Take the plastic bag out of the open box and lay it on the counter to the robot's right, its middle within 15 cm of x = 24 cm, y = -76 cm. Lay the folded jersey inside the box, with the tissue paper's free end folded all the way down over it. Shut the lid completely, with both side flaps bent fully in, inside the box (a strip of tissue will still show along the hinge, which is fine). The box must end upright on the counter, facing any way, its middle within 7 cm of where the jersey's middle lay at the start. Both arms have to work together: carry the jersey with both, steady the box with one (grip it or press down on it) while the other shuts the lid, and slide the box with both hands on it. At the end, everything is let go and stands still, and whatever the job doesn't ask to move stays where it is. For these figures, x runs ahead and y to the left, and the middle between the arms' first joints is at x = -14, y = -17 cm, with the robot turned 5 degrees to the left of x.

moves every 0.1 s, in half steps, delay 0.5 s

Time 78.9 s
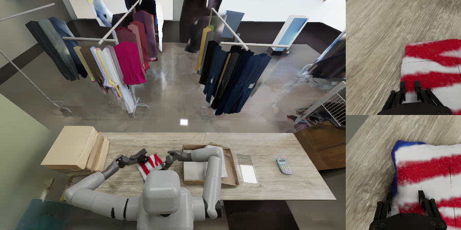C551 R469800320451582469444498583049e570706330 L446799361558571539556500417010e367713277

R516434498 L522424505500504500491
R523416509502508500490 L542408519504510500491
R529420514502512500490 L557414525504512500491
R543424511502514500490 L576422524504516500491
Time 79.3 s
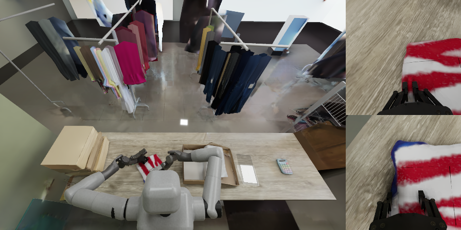C551 R469800319452582469444499583049e571704330 L446800361558572538555500417010e367713277

R551422514502516502490 L585422527504518499491
R555422515502518502490 L590424525504520499491
R552424517502518502490 L588424525504520499491
R553424515502518502490 L588426525502518498491
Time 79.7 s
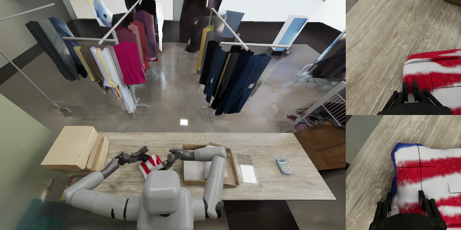C551 R475788319452582470449501586049e579698326 L453786361559573534551498414010e368711280

R554424517504520500490 L588426525502518498491
R549430514504518500490 L578432522502516498491
R543436513504514502490 L568440521502514498491
R523462509502508502490 L539464513502508500491
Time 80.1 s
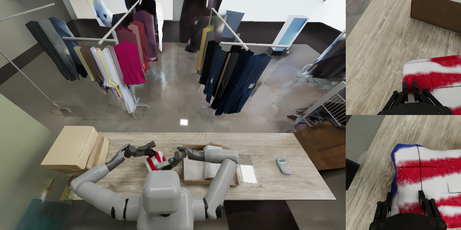C551 R486773321448582476460502591049e593691317 L470773365563573526539499408010e373711292

R503484504 L513484508
R498494502 L502496502
R498494502 L502496502
R498494502 L502496502
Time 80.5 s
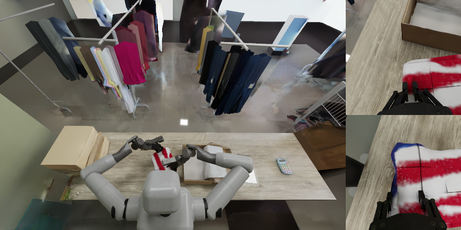C551 R497761323446582483471501596049e603686307 L485760369566572519528499404010e380710304

R498494502 L500496502
R498496500 L500496502
hold
hold
